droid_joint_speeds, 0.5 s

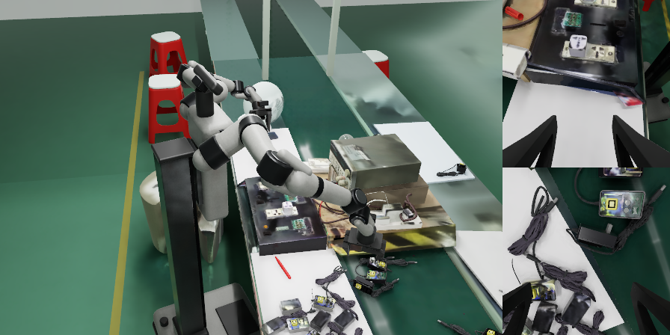R joints -32 97 -46 -103 30 26 -49, 377 -490 169, 9 10 -99, 73 -68 0, 84. L joints -22 87 -33 -95 40 -31 -83, 400 303 225, -14 -77 -62, -98 17 0, 46. Torso joints 705. Base. Camera -414 -1346 1277, 34 75 -56, 91 -42 0

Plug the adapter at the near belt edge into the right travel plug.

[0.00, 0.00, 0.00, 0.00, 0.00, 0.00, 0.00, 0.07, 0.00, 0.00, 0.00, 0.00, 0.00, 0.00, 0.00, 0.49, 0.000, 0.050, 0.007, -0.011]
